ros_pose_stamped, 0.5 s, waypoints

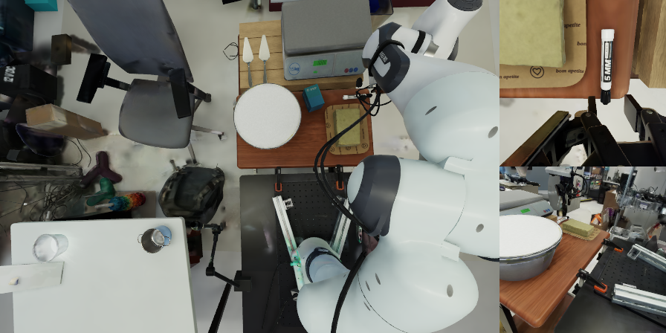R 667 -219 114, -1 -3 -100, 100 6 -2, 34. Camera 298 204 844, 8 8 -99, 0 -100 -8
pose: {position: {x: 0.6666, y: -0.2188, z: 0.1143}, orientation: {x: 0.684, y: 0.729, z: -0.016, w: 0.005}}
gripper: {position: 0.0337}

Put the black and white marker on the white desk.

pose: {position: {x: 0.6736, y: -0.2259, z: 0.0472}, orientation: {x: 0.691, y: 0.723, z: 0.000, w: -0.001}}
gripper: {position: 0.0342}
